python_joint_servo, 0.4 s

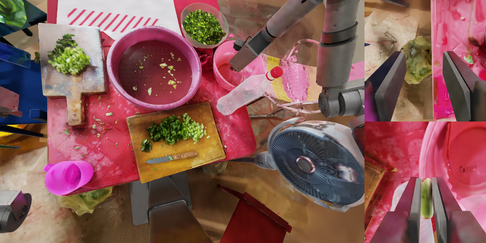R joints 164 -71 -128 -73 52 123 -2, 529 -295 190, 7 -1 -100, 57 -82 5, 8. L joints -116 -88 106 -111 -13 134 -21, 454 407 124, 0 -2 -100, -4 -100 2, 25. Camera 269 37 607, 19 -24 -95, -18 -96 20
right.servo_j([2.854, -1.231, -2.237, -1.282, 0.913, 2.143, -0.032])
right.gripper.move(0.008)
left.servo_j([-2.021, -1.539, 1.846, -1.931, -0.228, 2.343, -0.364])
left.gripper.move(0.025)

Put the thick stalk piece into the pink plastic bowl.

right.servo_j([2.838, -1.234, -2.232, -1.146, 0.887, 2.061, -0.060])
right.gripper.move(0.004)
left.gripper.move(0.024)
